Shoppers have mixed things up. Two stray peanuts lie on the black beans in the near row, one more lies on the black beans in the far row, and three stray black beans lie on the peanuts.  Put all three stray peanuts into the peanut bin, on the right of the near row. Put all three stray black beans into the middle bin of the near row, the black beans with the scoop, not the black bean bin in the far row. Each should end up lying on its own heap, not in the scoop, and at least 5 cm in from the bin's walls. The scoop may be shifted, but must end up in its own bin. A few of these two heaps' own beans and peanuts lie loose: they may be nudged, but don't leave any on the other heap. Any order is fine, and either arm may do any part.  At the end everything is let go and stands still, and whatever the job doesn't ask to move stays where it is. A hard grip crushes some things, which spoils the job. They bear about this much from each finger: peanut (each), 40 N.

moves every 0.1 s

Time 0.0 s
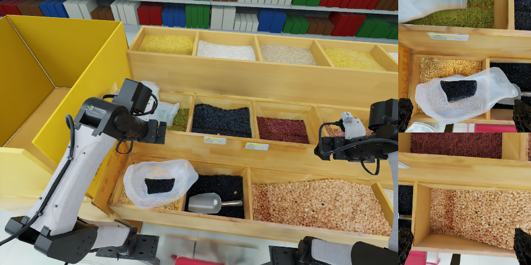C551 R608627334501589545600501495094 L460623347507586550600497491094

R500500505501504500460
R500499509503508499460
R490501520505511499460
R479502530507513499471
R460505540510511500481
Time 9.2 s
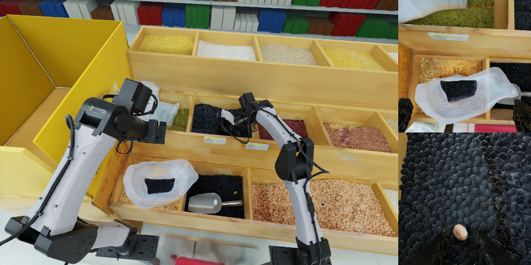C551 R525675390429570502512509599026 L460623347507586550600497491094

R495501498
R495501498
R495501498
R495501498
R495501498
R495501498
R496495499
R496489500
R495491500
R495496500
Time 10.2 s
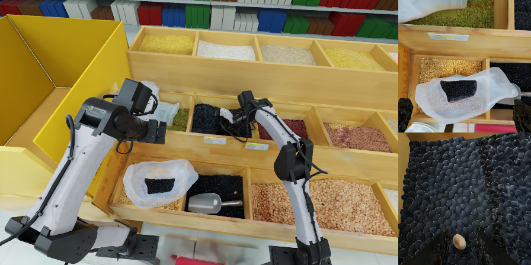C551 R523672391428570504511506599026 L460623347507586550600497491094

R500507498497502499500
R503512499497502499500
R504512499497502499495
R503506501499502499495
R502501503500502500492
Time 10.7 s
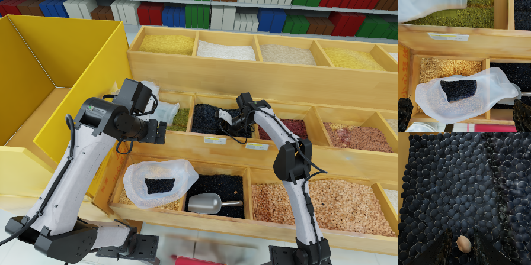C551 R523675390429570502511508599021 L460623347507586550600497491094

R503501502499502499492
R503501502499502499492
R503501502499502500493
R502501501
R502501501
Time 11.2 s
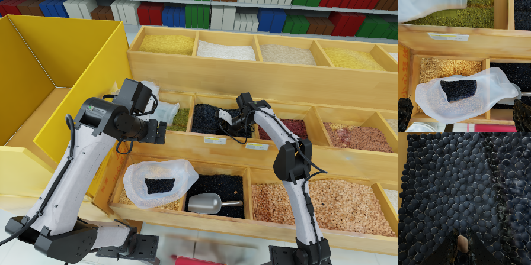C551 R523675390429571502512509599011 L460623347507586550600497491094

R502501501
R502501501
hold
hold
hold
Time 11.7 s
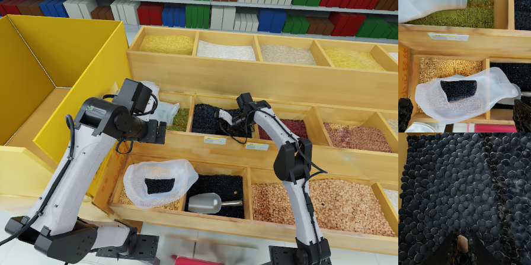C551 R523675390429570502512510599011 L460623347507586550600497491094

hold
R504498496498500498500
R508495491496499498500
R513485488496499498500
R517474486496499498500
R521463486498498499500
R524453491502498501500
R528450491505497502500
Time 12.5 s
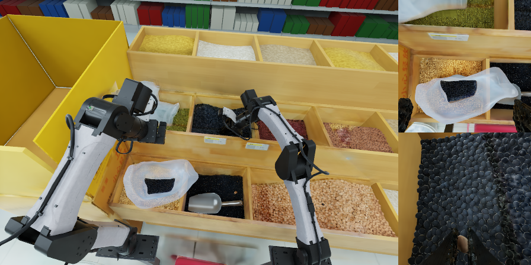C551 R528669388430571500513512598011 L460623347507586550600497491094

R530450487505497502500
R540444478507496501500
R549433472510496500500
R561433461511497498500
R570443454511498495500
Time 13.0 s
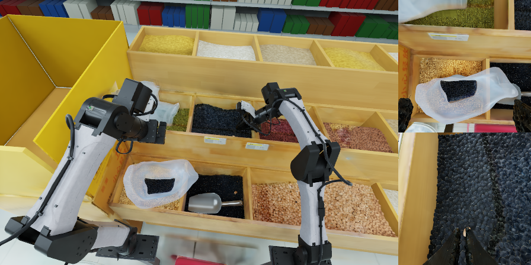C551 R546655382431572506515506599008 L460623347507586550600497491094

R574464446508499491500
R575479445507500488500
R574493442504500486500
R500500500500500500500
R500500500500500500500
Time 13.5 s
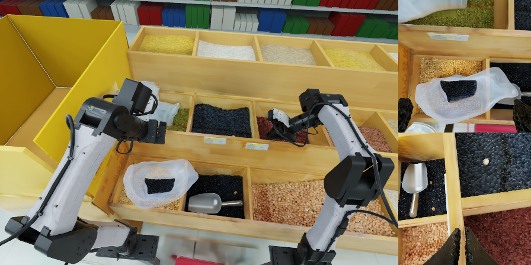C551 R569650369439578513521500598008 L460623347507586550600497491094

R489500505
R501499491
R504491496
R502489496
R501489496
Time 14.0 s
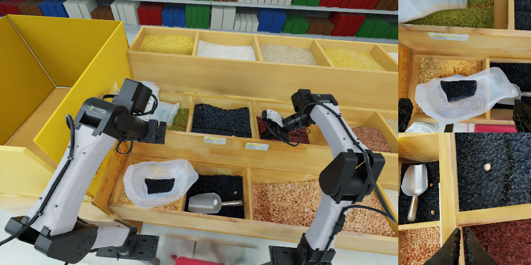C551 R567653370439579510520503598008 L460623347507586550600497491094

R501489496
R499486496500501500529
R497484496498502499529
R485485510500501496515
R475488524502500492500
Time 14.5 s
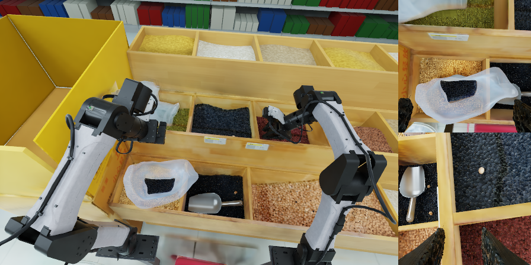C551 R566647372440579515522498598036 L460623347507586550600497491094

R460505536504498489500
R450528541502496487500
R453542535501496488500
R460543533503496490500
R473537524502498493500
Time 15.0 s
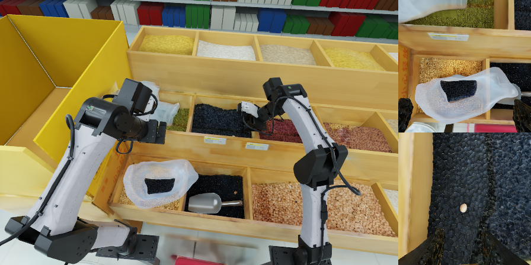C551 R547654383448584513512493599036 L460623347507586550600497491094

R479529524504499496500
R487524517502500498500
R490521512501500498500
R493520509
R494520507
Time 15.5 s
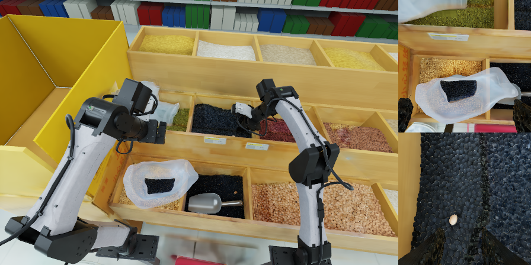C551 R544657387448584515511490599036 L460623347507586550600497491094

R495520506498500497500
R495520505498500497500
R495519505498500498500
R495518505
R496516505
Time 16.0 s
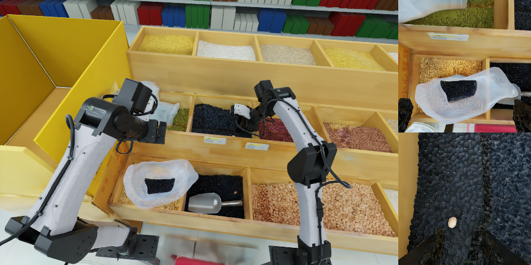C551 R543661387449585513511491599036 L460623347507586550600497491094

R498511504
R499504502
R500498501
R500497500
R500497499
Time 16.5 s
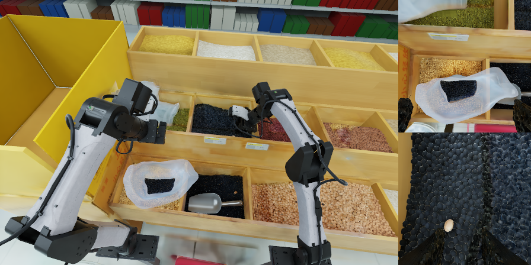C551 R543663388450585513511491599036 L460623347507586550600497491094

R500497499
R500497499
R500497499
R500497499
R500497499
R500497499
R500497499
R500498499
R500497499
R500497499
R500497499
R500497500
R500497500
R499502499499499500500
R498506497497499499500
R497512496495498499500
R496520494492497499500
R497528493489497498500
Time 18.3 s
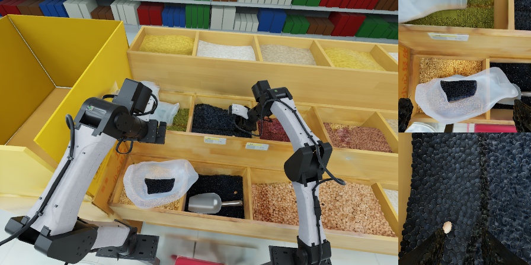C551 R542662389450585513511491599036 L460623347507586550600497491094

R498532492488497498500
R499527492491497499500
R499522491493497499500
R499518493495498500500
R499517493495498500500
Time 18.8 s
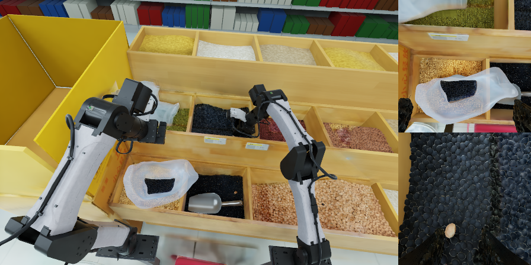C551 R542669388451587506510498599036 L460623347507586550600497491094

R498513495497498500500
R498507497
R497506497
R498505498
R498504499
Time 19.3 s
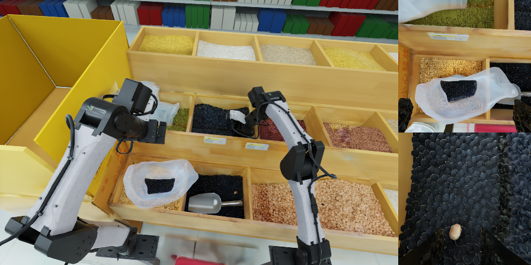C551 R542671386452587504510501600036 L460623347507586550600497491094

R498503499
R498501500
hold
R498497500
R499497500
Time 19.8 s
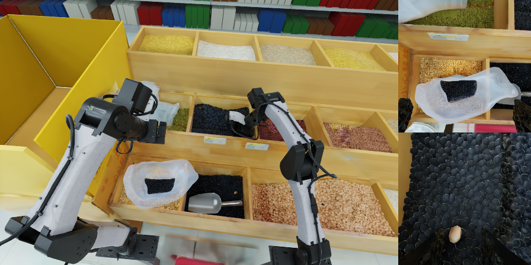C551 R542672386451587504509501600036 L460623347507586550600497491094

R499497500
R500498500
R500498500
hold
R500498500
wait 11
R499499501
R499501500
R500503500
R500503499
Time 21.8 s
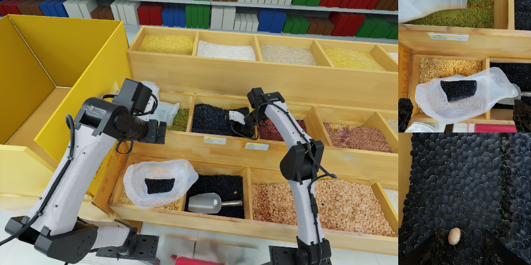C551 R542672387451587504508500600036 L460623347507586550600497491094

R501504498
R501503498499500500495
R500504498499500500495
R500504498499500500492
R500504498499500500492
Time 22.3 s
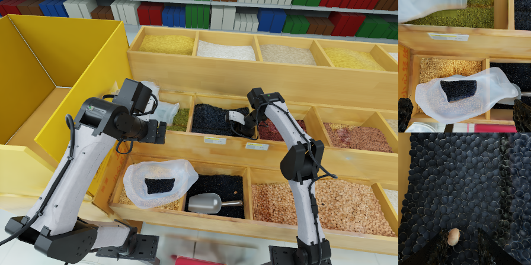C551 R541672387451587504508500600027 L460623347507586550600497491094

R500504498499500500492
R500505497498500500492
R500505497498500500492
R500503497499500500492
R500502498499500500493
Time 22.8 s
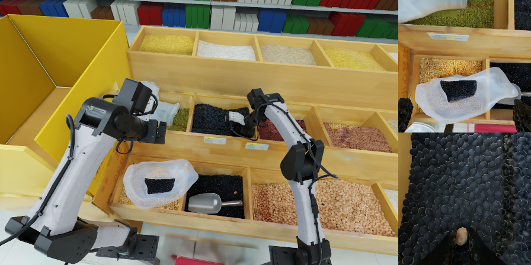C551 R541673386451587504508501600013 L460623347507586550600497491094

R500501500500500500495
hold
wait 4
R501496501
R502491503501501500500
R503484505504502501500
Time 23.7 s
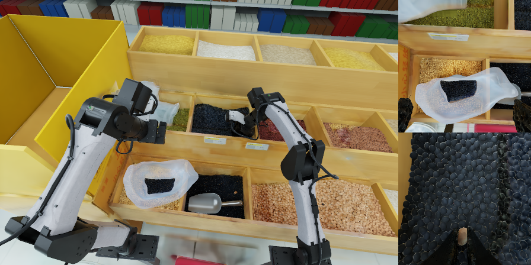C551 R541671387450586506508498600010 L460623347507586550600497491094

R505481506505502501500
R508478500504502501500
R511470495504502501500
R517460487504501501500
R525458481502499500500
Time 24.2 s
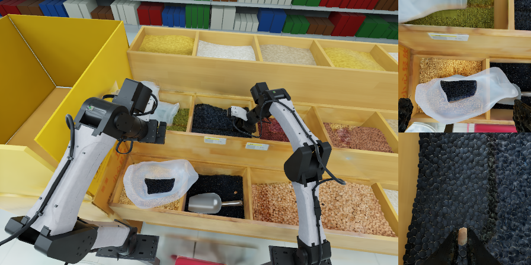C551 R542661387448585512508491599010 L460623347507586550600497491094

R540461473501499498500
R553465464500499497500
R565472451499501493500
R571478443498502490500
R574491442497503486500
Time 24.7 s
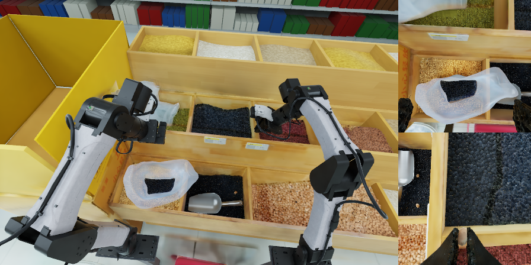C551 R562647372452586516511488599010 L460623347507586550600497491094

R576503444497503483500
R578519448495504481500
R579527451495505480500
R579536458496506479500
R579542465498507478500
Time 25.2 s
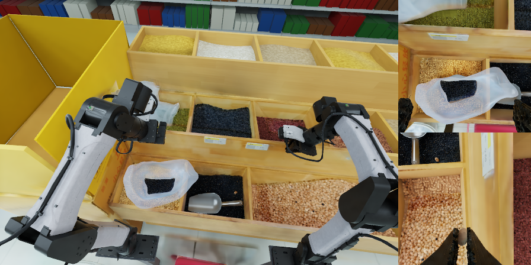C551 R590653350470594514518491598010 L460623347507586550600497491094

R578548474499507477500
R578552479499507477500
R578554483498507477500
R578555485498507477500
R579555486498506477500
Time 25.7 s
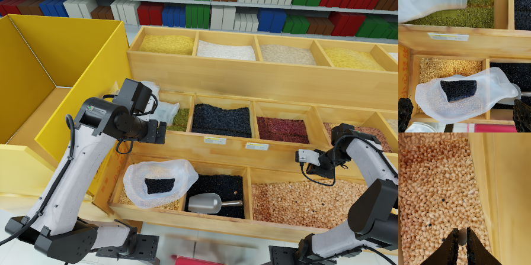C551 R616675339492599512528491595010 L460623347507586550600497491094

R579555486497505477500
R580554485496505479500
R579557484494505482500
R570556482492505486500
R561552480491504490500
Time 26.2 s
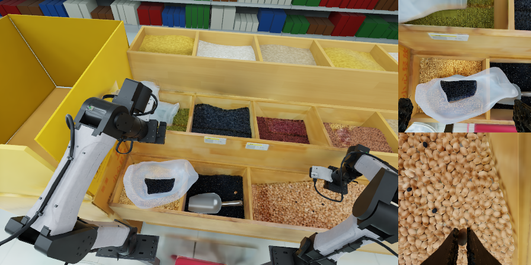C551 R642694333510599509536488593010 L460623347507586550600497491094

R547543482492503493500
R536537482492503495500
R525531483492502497500
R517527483492502498500
R511524482492502500500
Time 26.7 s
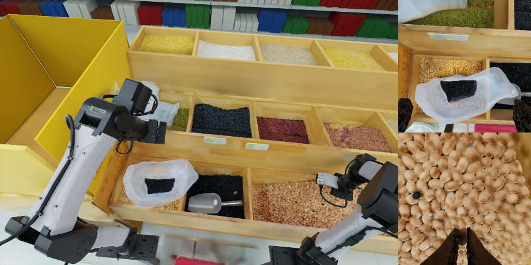C551 R653704330513599507539489591010 L460623347507586550600497491094

R507522481491502500500
R504520482491501501500
R502518483491501501500
R502515483492501500500
R502514484492501500500
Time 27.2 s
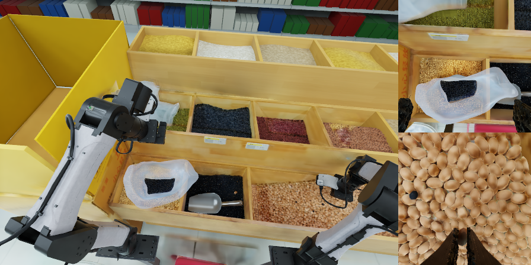C551 R653706330513599506539489591010 L460623347507586550600497491094

R502514483492501500500
R502513483492501500500
R501512485493501500500
R501507490495501500500
R500503495
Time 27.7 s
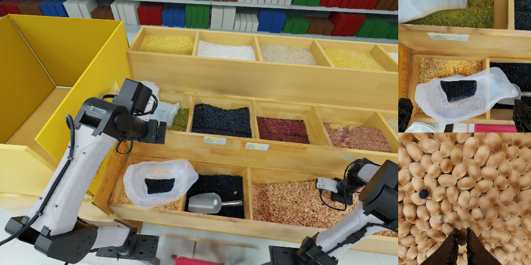C551 R654709326513599500540495591010 L460623347507586550600497491094

R500501498
hold
hold
hold
R498500499499500501514
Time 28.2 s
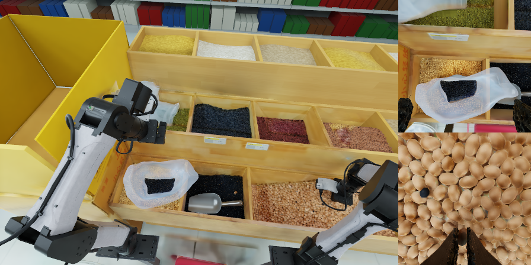C551 R654709326514599499540495591013 L460623347507586550600497491094

R497500498499500502514
R494495496498500502509
R492491495498500503500
R485485495499499502500
R479479497501497500500
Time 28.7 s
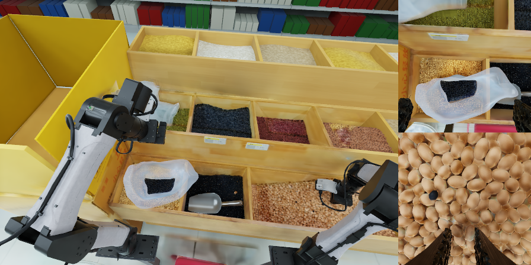C551 R652709324512599497540498591024 L460623347507586550600497491094

R475484498502495497500
R474491498503495495500
R480500499502496496500
R491504502503498497500
R501502508505500496500
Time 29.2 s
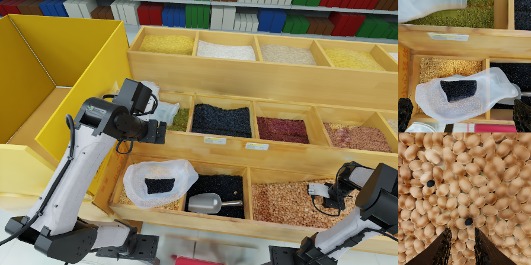C551 R643710320512599495534501594024 L460623347507586550600497491094

R503503510505500496500
R502504508504500497500
R501505506503500498500
R500505505
R499505504501501499500
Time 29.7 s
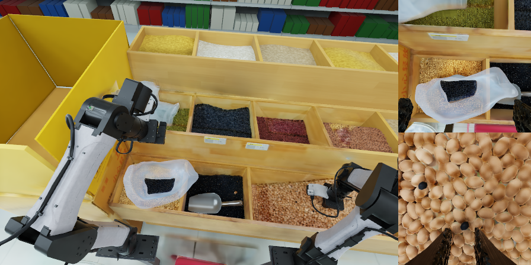C551 R644712321513599497534498594024 L460623347507586550600497491094

R499504503
R499503503501501500500
R499502503
R499501504
R499500504
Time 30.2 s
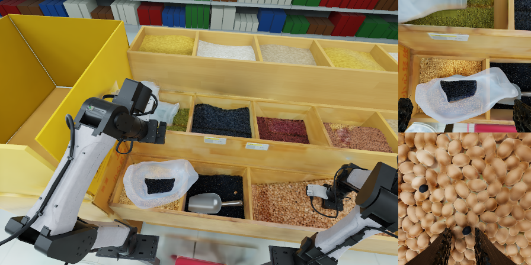C551 R644713321513599496534499594024 L460623347507586550600497491094

R499500504
R500499504
R499500504
R499500503
R499500503
R499500502
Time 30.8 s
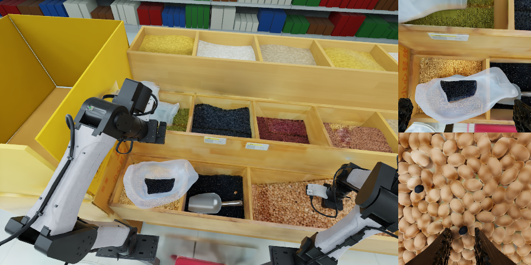C551 R644713321513599497535498594024 L460623347507586550600497491094

hold
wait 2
R499501501
R499503502
R499503501500499500482
R499502500500500500482
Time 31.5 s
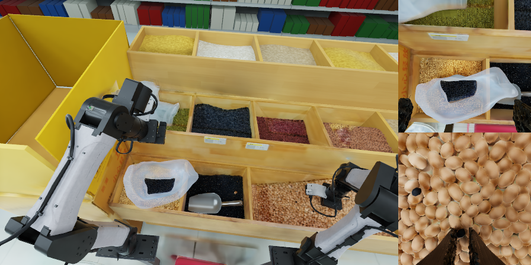C551 R644713322514599497535498594010 L460623347507586550600497491094

R500501500500500500492
hold
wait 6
R495497498499502500500
R490494497498504501500
R475490497498506501500
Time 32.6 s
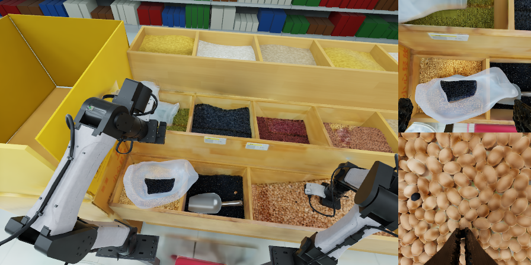C551 R642714323514599497536497593007 L460623347507586550600497491094

R461486495498507501500
R441480494498507501500
R430475494498507500500
R425473495498505500500
R425474492497505500500
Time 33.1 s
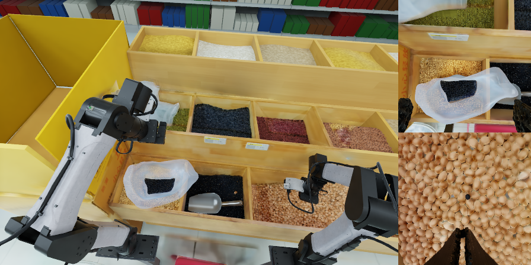C551 R616708327512599498534498594007 L460623347507586550600497491094

R429472491497504499500
R431470491497503498500
R433466497499502497500
R434462507503501497500
R431465515506501498500
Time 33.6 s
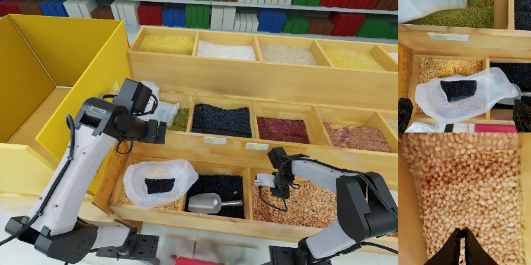C551 R584700329513599500525497597007 L460623347507586550600497491094

R429472516507500498500
R426488517507499499500
R424501518507498499500
R427519521507497500500
R428530528510496502500
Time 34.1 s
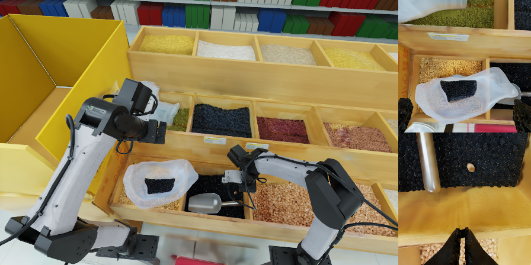C551 R552701335513599507514491599007 L460623347507586550600497491094

R442543530510496503500
R453550530510495503500
R471547527508497502500
R481542524507497502500
R489530520506498502500
